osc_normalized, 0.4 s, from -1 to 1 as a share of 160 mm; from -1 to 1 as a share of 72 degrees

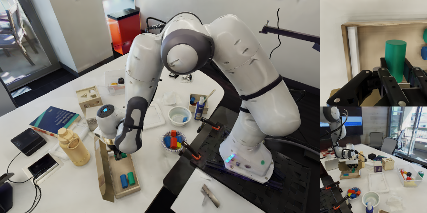R 466 298 88, 0 1 -100, -83 56 1, 29. Camera 34 516 904, 42 -55 -72, -80 -61 0

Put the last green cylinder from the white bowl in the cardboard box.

[-0.003, -0.005, 0.000, -0.001, 0.002, -0.005, 0.99]
